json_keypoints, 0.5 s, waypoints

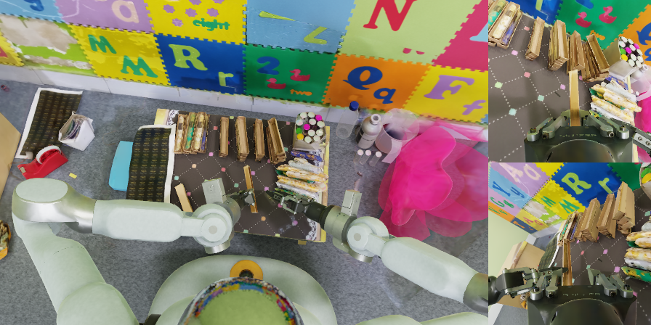R 416 -63 126, 46 78 -42, 32 -59 -74, 42. L 423 5 108, 57 -28 -77, 12 -90 41, 15. Camera 27 1 1249, 39 2 -92, 7 -100 1
{"right": {"points": [360.5, -156.7, 176.3, 406.3, -44.8, 149.4, 426.1, -81.0, 103.4]}, "left": {"points": [355.2, 38.4, 200.6, 425.5, -10.8, 114.9, 421.2, 20.9, 100.4]}}

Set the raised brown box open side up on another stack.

{"right": {"points": [354.4, -153.8, 141.2, 398.6, -38.7, 133.6, 419.2, -64.8, 85.1]}, "left": {"points": [395.7, 33.2, 206.0, 466.1, -9.2, 117.2, 461.8, 19.8, 105.5]}}
